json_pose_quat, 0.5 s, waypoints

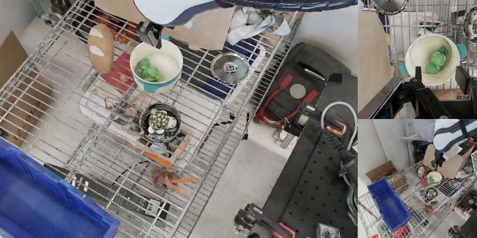R 693 -41 172, -1 -2 -100, -8 100 -2, 52. Camera 378 373 866, 23 -35 -91, -83 -55 0
{"arm": {"position": [0.693, -0.041, 0.172], "rotation": [0.005, 0.042, -0.999, 0.011], "gripper": 0.052}}

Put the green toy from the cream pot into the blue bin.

{"arm": {"position": [0.718, -0.035, 0.119], "rotation": [0.004, 0.023, -1.000, -0.002]}}
